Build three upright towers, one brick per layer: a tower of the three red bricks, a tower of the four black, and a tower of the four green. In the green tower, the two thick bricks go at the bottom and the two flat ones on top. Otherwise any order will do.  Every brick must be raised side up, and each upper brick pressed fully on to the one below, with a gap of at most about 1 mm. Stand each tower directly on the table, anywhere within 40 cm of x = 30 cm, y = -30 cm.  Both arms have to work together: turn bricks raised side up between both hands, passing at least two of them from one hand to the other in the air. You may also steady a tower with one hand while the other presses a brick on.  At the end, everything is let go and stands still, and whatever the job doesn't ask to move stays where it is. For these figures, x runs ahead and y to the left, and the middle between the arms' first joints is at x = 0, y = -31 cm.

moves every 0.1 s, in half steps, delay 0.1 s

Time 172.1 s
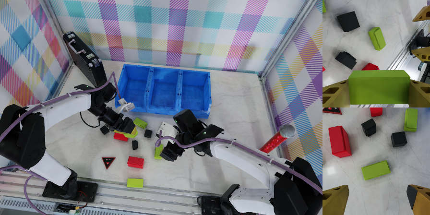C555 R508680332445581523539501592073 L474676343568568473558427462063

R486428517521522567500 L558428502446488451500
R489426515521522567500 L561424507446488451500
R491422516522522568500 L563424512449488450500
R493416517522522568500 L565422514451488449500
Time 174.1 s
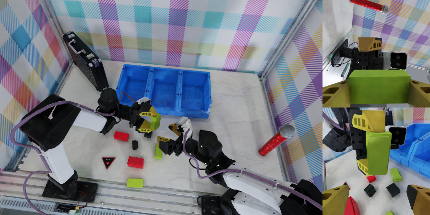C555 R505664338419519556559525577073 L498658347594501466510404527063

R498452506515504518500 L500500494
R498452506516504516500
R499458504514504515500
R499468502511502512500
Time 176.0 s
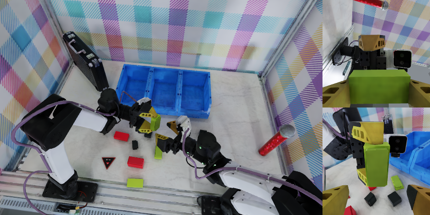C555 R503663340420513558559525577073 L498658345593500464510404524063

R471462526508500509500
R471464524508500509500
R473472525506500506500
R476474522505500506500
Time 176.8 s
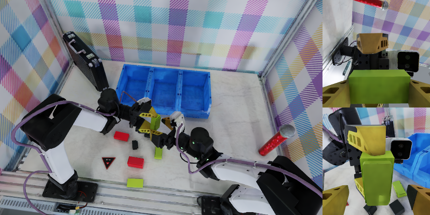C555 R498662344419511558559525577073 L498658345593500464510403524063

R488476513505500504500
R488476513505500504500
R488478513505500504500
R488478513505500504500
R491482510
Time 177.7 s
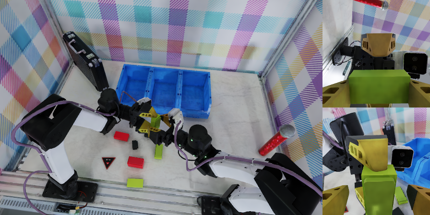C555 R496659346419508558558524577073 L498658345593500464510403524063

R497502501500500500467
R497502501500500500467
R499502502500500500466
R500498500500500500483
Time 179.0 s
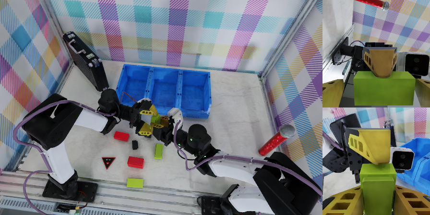C555 R496658346419508558558524577031 L498658346593500463510404526088

R533518477482508490500 L441500513505500510500
R533542477467514479500 L434510517508496519500
R526540483472512483500 L438502497506498521500
R521564488459516477500 L431514480507502532500
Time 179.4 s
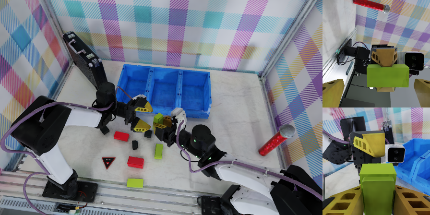C555 R498655343421511560561526575031 L493658349594505465513403522088

R518574495452520472500 L416528454506502546500
R519572493449522469500 L397528436511500558500
R521568494447526468500 L388530416518500569500
R525574493445526468500 L381532393521502578500
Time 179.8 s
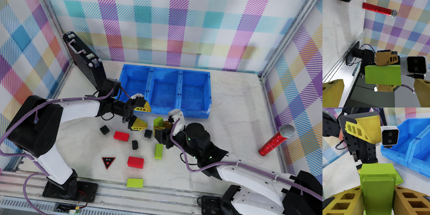C555 R499661343427530562569532565031 L490662351593515467522404520088

R526566491456522473500 L394520393518506569500
R526574490455522471500 L402524385517508571500
R525582487452522468500 L416532389512506567500
R523580488448524467500 L433544401511502564500
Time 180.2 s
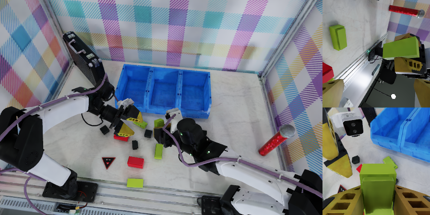C555 R500665343437548561578535552031 L480664342585544472548413508088

R525578487446526466500 L445556403507500563500
R528580484444526463500 L454560406505496564500
R529580480443526463500 L458558415505490563500
R533582477443526461500 L462558423507486563500
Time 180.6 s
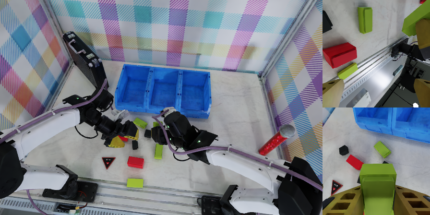C555 R499671343450567554586535536031 L475670328568569475570429497088

R536580474443528461500 L462558429509484564500
R537578470443528461500 L466558435512482562500
R538576468441526460500 L467560439513478563500
R539574464441526460500 L474560443515476564500
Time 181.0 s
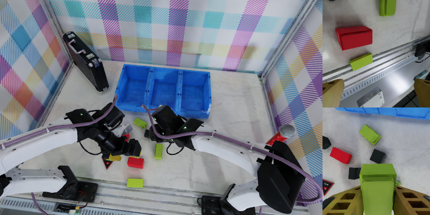C555 R498677344465584542594530519031 L474676315547586480586451490088

R539574462439526460500 L478558449520474563500
R543572457439526460500 L489556461522472564500
R542568455441526462500 L501544477524472558500
R544556453449520469500 L503524497522474543500
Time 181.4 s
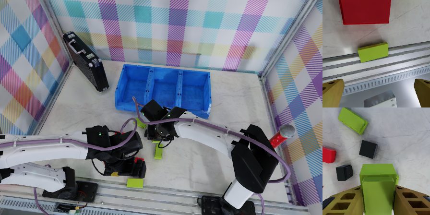C555 R497683344479594528598520506031 L475684303523596485596475487088

R543552451454518473500 L500520506519476531500
R541548450460516475500 L491522510516480528500
R536548453464514476500 L490524505512484527500
R535542457467512479500 L486518506512488523500
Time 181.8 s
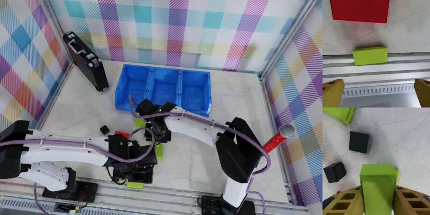C555 R497689342489598514599512496031 L480689301507600494599492492088

R535538457473510481500 L481512507510490516500
R532534458476508484500 L478510510508492513500
R530536459478506484500 L478512510507492511500
R529540457480506485500 L478516510505494510500
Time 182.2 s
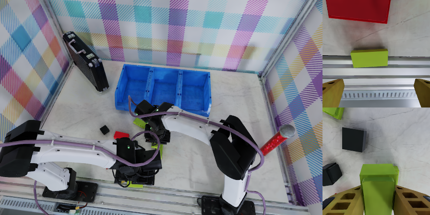C555 R497691342491599511599510492031 L481691300503600496600497494088

R527544456480504483500 L479516508505494510500
R527542456480504485500 L479518508506494508500
R530542457480502483500 L479516508506494508500
R534538460480504483500 L477514507506494508500
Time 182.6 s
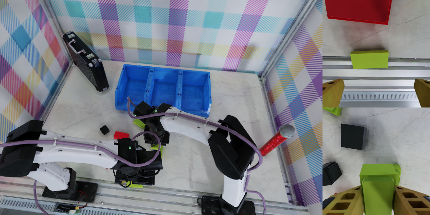C555 R496692341492599510599509491031 L481692301503600496600497495088

R534536460480504485500 L475514507505496510500
R534536460481502486500 L475514507505496510500
R533536462481502486500 L475514507505496510500
R530532465483502486500 L477510505503496509500
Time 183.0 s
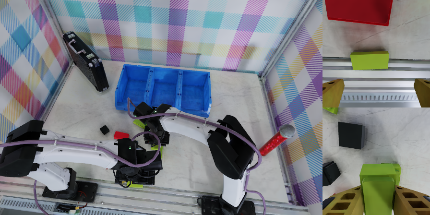C555 R497693340493599508599508491031 L480693301502600497600498496088

R523522474487502489500 L484506503502498507500
R517510480490500493500 L489502503
R512502487495500494500 L489502501
R509500492 L490502499
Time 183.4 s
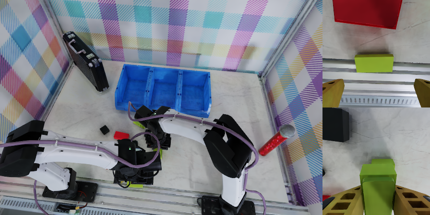C555 R499697337497600502599504490031 L479694302500600499600500497088

R506500495 L492500499
L492500499
L494500498
hold
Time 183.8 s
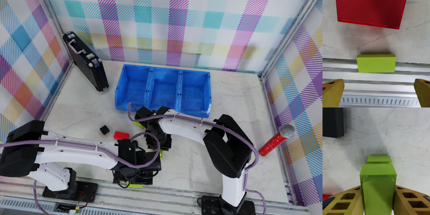C555 R500697336498600501599502490031 L478694301499600499600501497088

hold
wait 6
R503502499501500498500 L500508500
R502508494499500497500 L500516500501498498500
R502508494 L500530500
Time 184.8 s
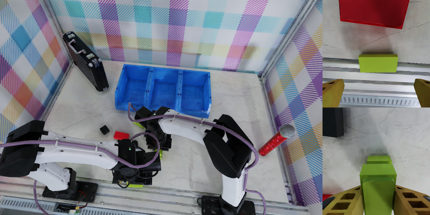C555 R500697335498600501599502490031 L477694301498600499600502497088

R501506498 L506538500504498495500
L516538501505498491500
L523524501506500489500
L529518503504500489500
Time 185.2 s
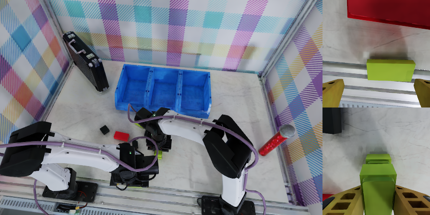C555 R500698335499600501599501490031 L474700301494600498600506497088

L528516505504500487500
L523520505504500489500
L520520504503500490500
L522516503503500490500
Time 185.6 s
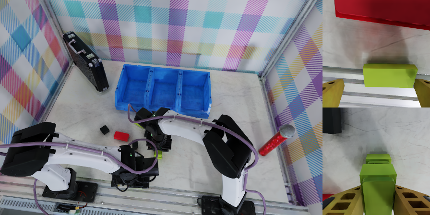C555 R500698335499600500599501490031 L475703301495600499600505497088

L522516505503500490500
L518518504502500492500
L516514503502500492500
L516508503502500492500
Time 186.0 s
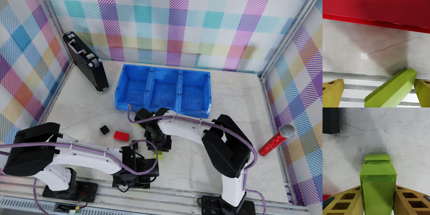C555 R500698335499600500599501490031 L475705301496600499600504497088

L520502504503500490500
L520500504503500490500
L520500504503500490500
L518500504502500492500
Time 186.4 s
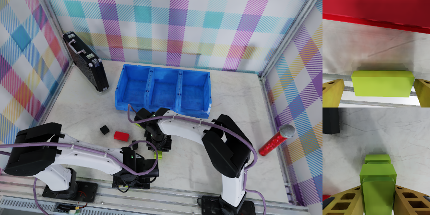C555 R500698335499600500599501490031 L475706301496600499600504497088

L516500503502500492500
L510498503
L506500502
hold
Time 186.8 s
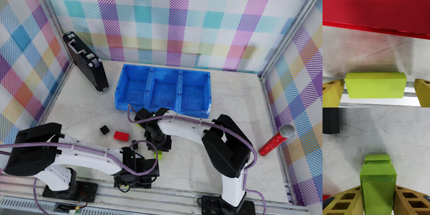C555 R500698335499600500599501490031 L477706301499600500600501497088

hold
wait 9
R502506501499502497500
R503512499497500497500
R505516497
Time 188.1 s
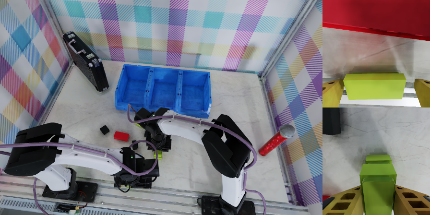C555 R500698335500600500599500490031 L477706301499600500600501497088

R506518495495500494500
R506518495495500494500
R506522495494498494500
R508524494495498494500
